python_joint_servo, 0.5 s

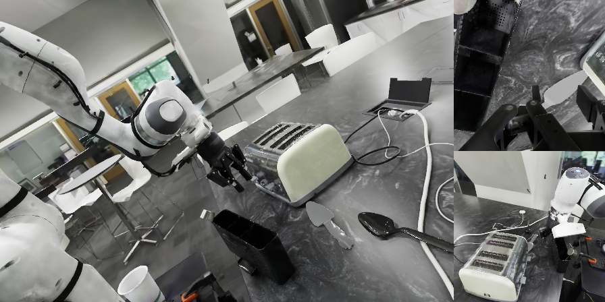R joints 8 -4 18 -150 -24 149 99, 418 171 177, 17 -16 -97, 81 59 5, 44. Camera 333 -548 505, 12 95 -30, 83 -26 -49
arm.servo_j([0.140, -0.061, 0.313, -2.615, -0.418, 2.609, 1.734])
arm.gripper.move(0.044)

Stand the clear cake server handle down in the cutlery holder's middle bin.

arm.servo_j([0.050, 0.106, 0.237, -2.517, -0.455, 2.599, 1.946])
arm.gripper.move(0.046)
